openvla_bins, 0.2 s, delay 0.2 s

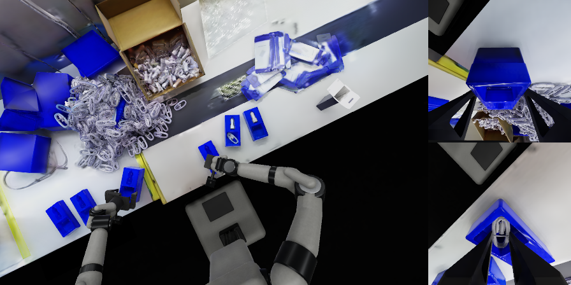R 9 107 1049, 0 11 99, -96 -26 3, 29. L -417 240 990, 5 -27 96, -99 -15 1, 89. Camera 1079, 0 -11 -99

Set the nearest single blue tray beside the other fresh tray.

128 128 128 128 128 128 70 128 128 128 128 128 128 255
